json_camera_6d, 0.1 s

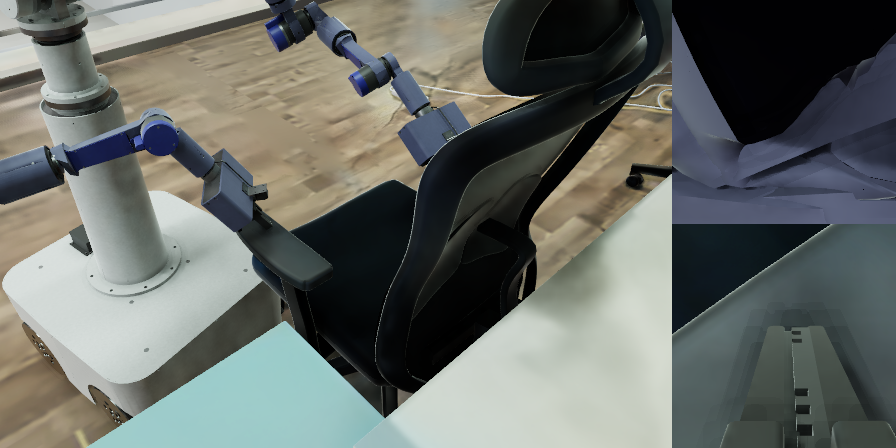R -140 -3 1046, 57 58 57, 11 64 -76, 0. L 267 -100 1087, 53 84 -11, -76 42 -50, 43. Camera 1353, 0 -77 -64
{"right": {"position": [-0.140, -0.003, 1.046], "rotation": [0.810, -0.503, -0.300, 0.113, 0.637, -0.763], "gripper": 0.000}, "left": {"position": [0.267, -0.100, 1.087], "rotation": [0.372, -0.344, -0.862, -0.762, 0.417, -0.495], "gripper": 0.043}}

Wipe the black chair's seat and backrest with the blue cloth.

{"right": {"position": [-0.141, -0.001, 1.048], "rotation": [0.817, -0.495, -0.295, 0.109, 0.635, -0.765], "gripper": 0.000}, "left": {"position": [0.268, -0.101, 1.088], "rotation": [0.372, -0.345, -0.862, -0.761, 0.419, -0.496], "gripper": 0.030}}
